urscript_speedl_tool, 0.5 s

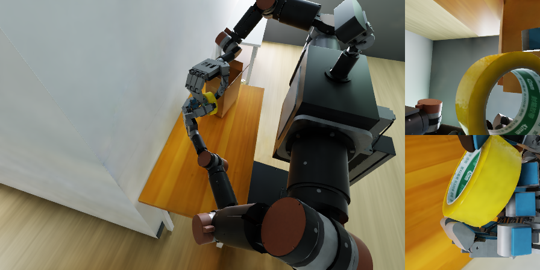R 38 638 703, 6 96 -27, 97 0 25, 23, tips -100 -64 137, -101 -113 137, -69 -120 128, -34 -119 110. L 35 672 691, 90 -2 43, -33 59 74, 86, tips -101 47 144, -129 162 144, -98 174 142, -56 165 137. Camera 942, 0 79 61, 100 0 0

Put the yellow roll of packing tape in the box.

speedl(in_tool([0.001, 0.000, 0.001, 0.00, 0.00, 0.00]), a=5) # right
rq_move(218) # right
set_thumb([-0.003, 0.002, 0.001]) # right
set_index([0.000, 0.000, 0.000]) # right
set_middle([0.000, 0.000, 0.000]) # right
set_ring([0.000, 0.000, 0.000]) # right
speedl(in_tool([0.000, 0.000, 0.000, 0.00, 0.00, 0.00]), a=5) # left
rq_move(5) # left
set_thumb([-0.003, -0.017, 0.005]) # left
set_index([-0.043, 0.065, -0.020]) # left
set_middle([-0.041, 0.068, -0.018]) # left
set_ring([-0.060, 0.109, -0.005]) # left
